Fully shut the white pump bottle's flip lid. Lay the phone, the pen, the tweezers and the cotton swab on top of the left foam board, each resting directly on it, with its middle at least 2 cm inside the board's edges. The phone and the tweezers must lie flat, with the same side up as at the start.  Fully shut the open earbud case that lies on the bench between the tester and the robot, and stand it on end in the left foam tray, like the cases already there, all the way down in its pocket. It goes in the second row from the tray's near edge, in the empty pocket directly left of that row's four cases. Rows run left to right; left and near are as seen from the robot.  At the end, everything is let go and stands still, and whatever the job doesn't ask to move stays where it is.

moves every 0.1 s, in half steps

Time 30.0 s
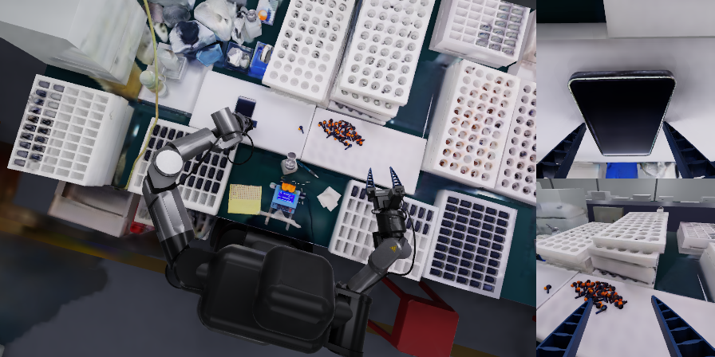C588 R601773265490527596599499511062e569764147 L474812319508594532404499527088e428710256

R424530523497468499460e550486496 L478442493
R419536523496464497460 L450436488
R409538526495462498460 L431448478
R409534528495462498475 L407462470
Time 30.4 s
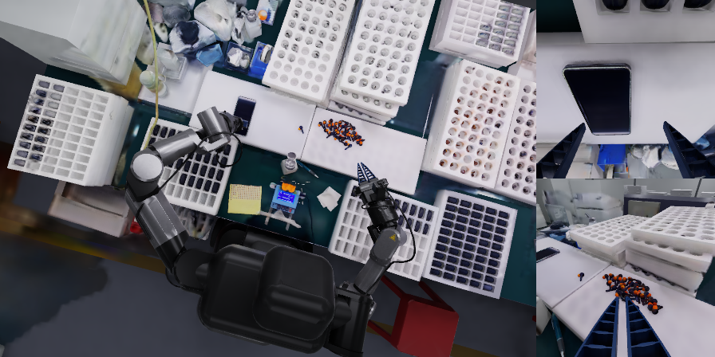C588 R587779269470530591595498532007e577762148 L466802317509594532404500527089e419702253

R407534529496462497493 L398470466
R415532527496462497500 L392476463
R418528526497460499500 L391478461
R426524524497460499500 L405480467e440476443
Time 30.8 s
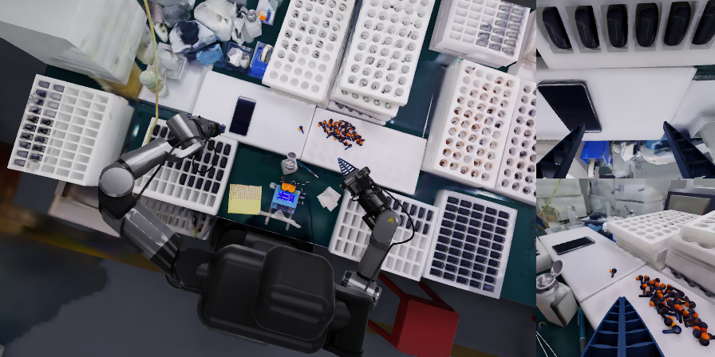C588 R567786275444533576580498560000e582762161 L443795310509594533404499527089e403693242

R431524523496462497500 L415484473e453482450
R433524522496462497500 L455492483
R431524523496460497500 L483500493
R429524524496462497500 L503502496
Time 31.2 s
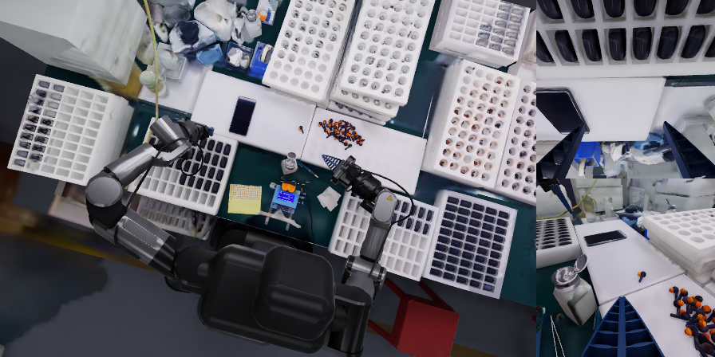C588 R553792278426536557560499580000e584759177 L435793307508594532404499527089e398691236

R427522525497464499500
R425522524497466499500
R427522525497468499500
R457510516497480499500e497468563
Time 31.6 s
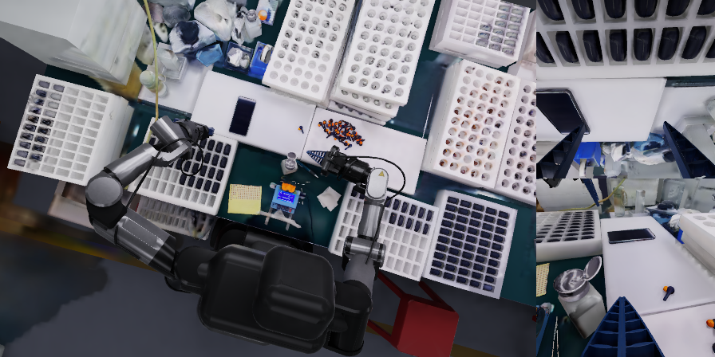C588 R540797283415537538541500591000e583753194 L435793307508594532404499527089e398691236

R484498508498494501500e505484522
R503502501
hold
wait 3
R475502500500502500500
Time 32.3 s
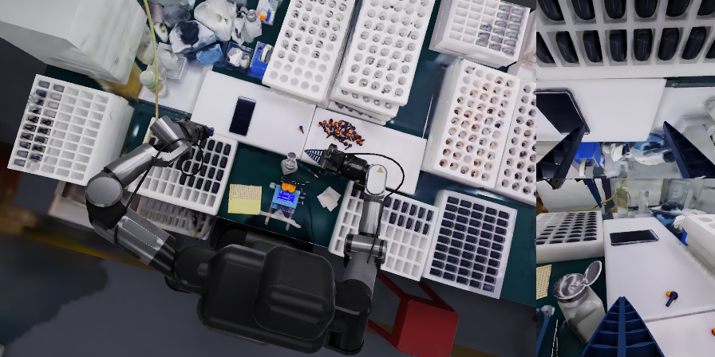C588 R538797283415537537540500592000e583752195 L435793307508594532404499527089e398691236

R449504498500506500500
R435498489
R443492483500504500500
R465480480
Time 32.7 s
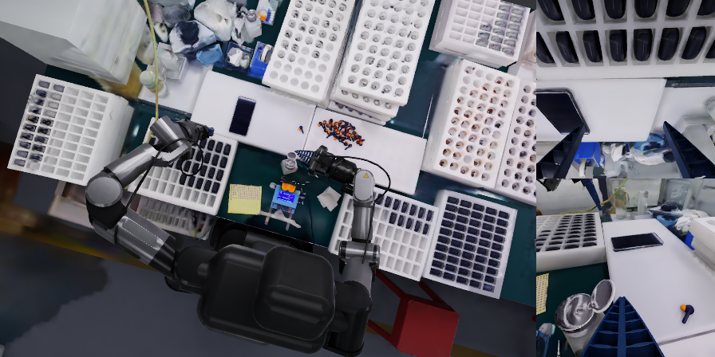C588 R528796282417538540543500590000e580757189 L435793307508594532404499527089e398691236

R479472473e515508465
R492476468e520506465
R493486461
R496494475
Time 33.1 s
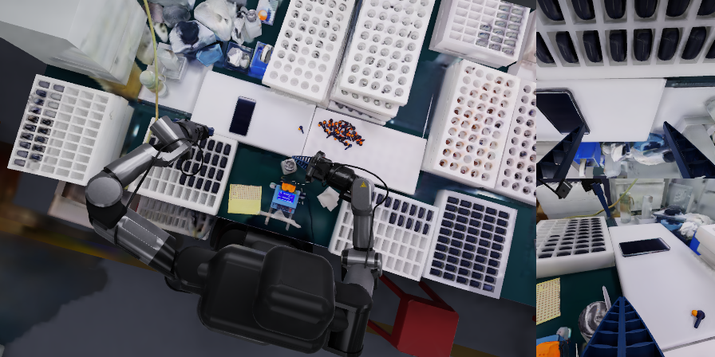C588 R526791276417537540544500590000e582759183 L435793307508594532404499527089e398691236

R498502479
R497504477
R496506475
R498504483
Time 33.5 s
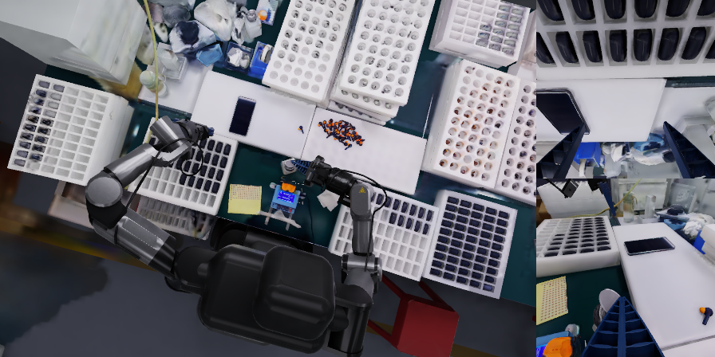C588 R525792272416537540543500590000e582760178 L435793307508594532404499527089e398691236

R500506491
R499510494
R499512494
R498514492
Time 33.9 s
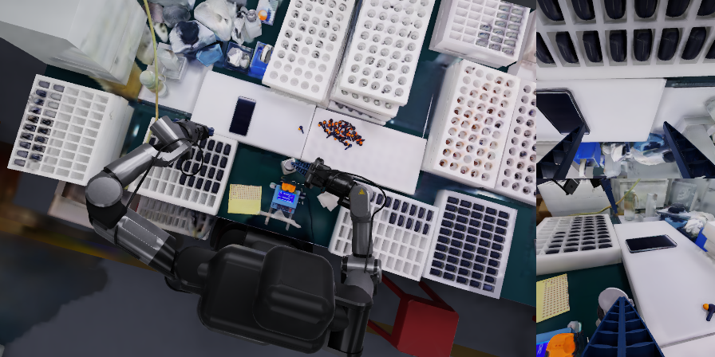C588 R525793270417538540543500590000e582760177 L435793307508594532404499527089e398691236

R498512492
R497512495
R498506496
R499504498
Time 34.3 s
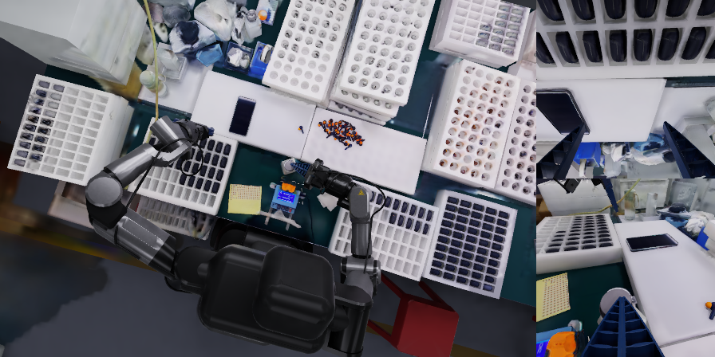C588 R525795270417537541544500590000e582760175 L435793307508594532404499527089e398691236

R499504498
R499504498
R499504498
R499504498
R499504498
R499504498
R501504497
R501504497
R501504497
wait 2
R520486491495504496522
R541466487493508490522
R563490487492514481516
R572522486490518478500
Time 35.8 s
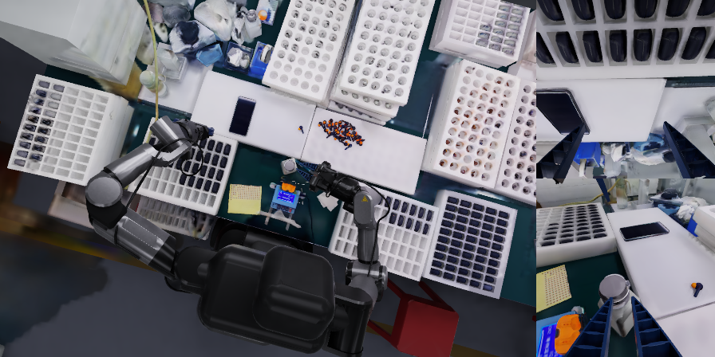C588 R534794267424548544550502586021e587759171 L435793307508594532404499527089e398691236

R572554482486520478500
R568562484486520478500
R556564486487518480500
R545560487491516482500
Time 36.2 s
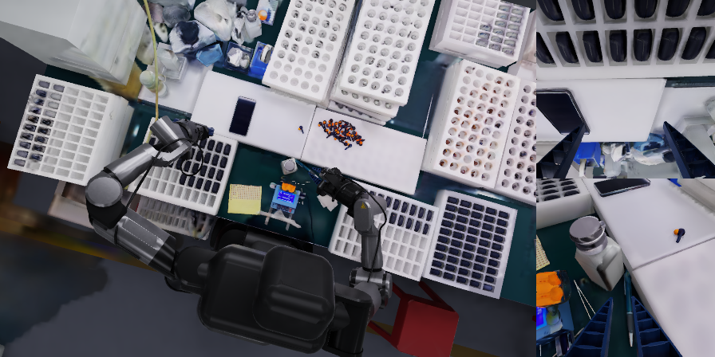C588 R547808263439564547562501578021e589758165 L435793307508594532404499527089e398691236

R537556489492514484500
R536556490490514485500
R519530497494508492500
R501504502
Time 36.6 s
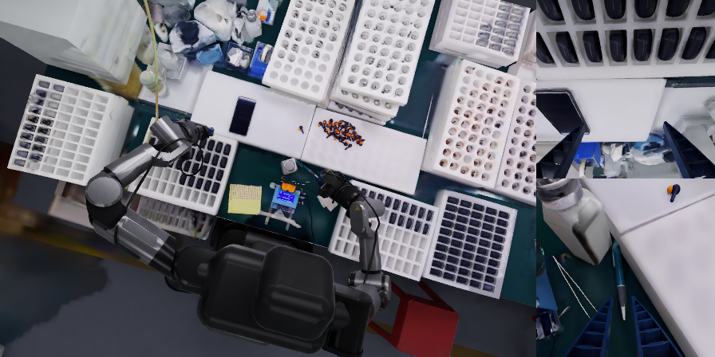C588 R553817261449572547568500573021e589759163 L435793307508594532404499527089e398691236

R497492504
R497494504
R497494504
R498494505
R497494504
R499494503
R499496503
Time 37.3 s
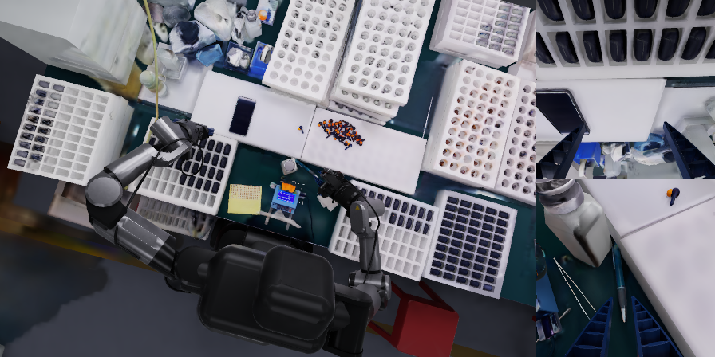C588 R553817261448571548568500573021e589759163 L435793307508594532404499527089e398691236

hold
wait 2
R489514508
R478526514
R480522509
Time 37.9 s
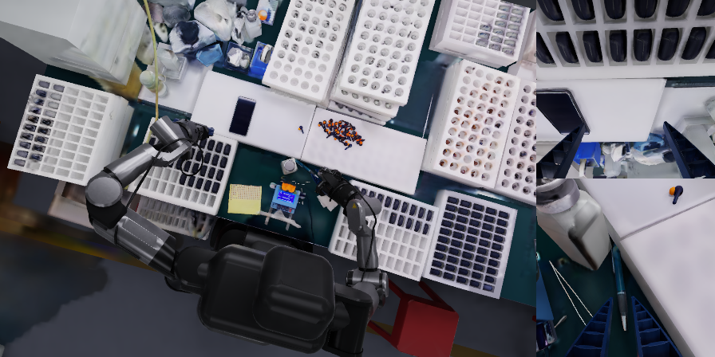C588 R550819263448571548568500573021e587760165 L435793307508594532404499527089e398691236

R484520508
R487522509
R486522508
R491514505
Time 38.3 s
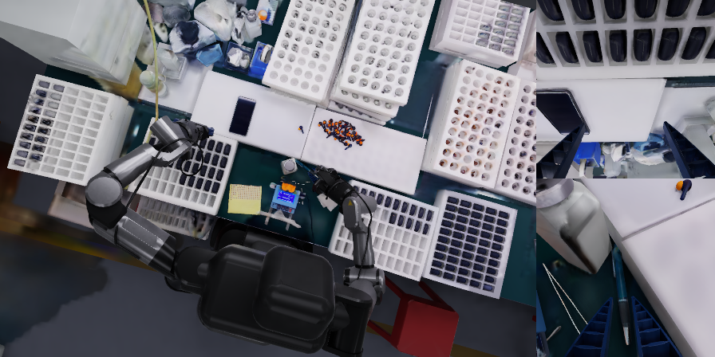C588 R548823265448571548568500573021e584761167 L435793307508594532404499527089e398691236

R494512506
R494512506
R493512504
R495512503
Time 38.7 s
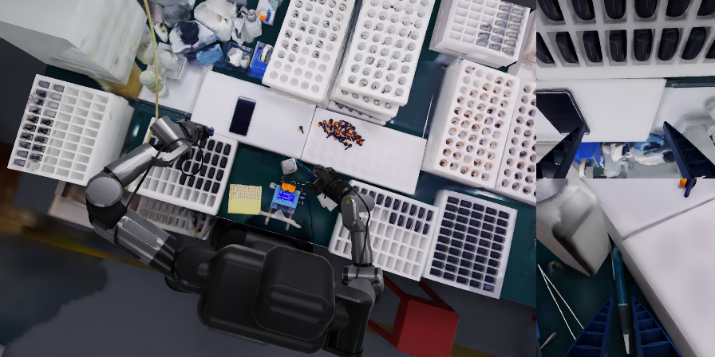C588 R547825266448571548568500573021e583761169 L435793307508594532404499527089e398691236

R495512503
R494512506
R495508503
hold
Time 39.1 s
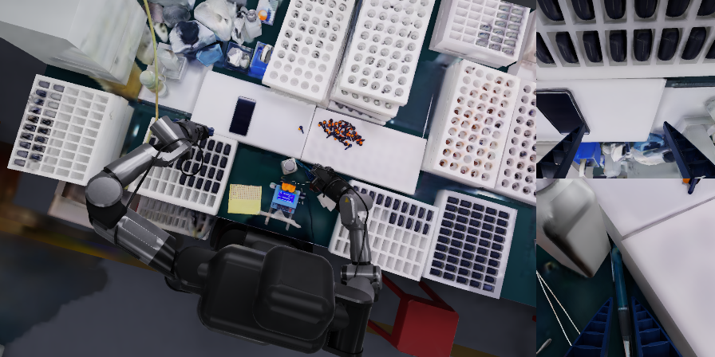C588 R546827267448571548568500573021e582761170 L435793307508594532404499527089e398691236

hold
hold
R502502499500500500494
R502502499500500500494
R500500500500500500489
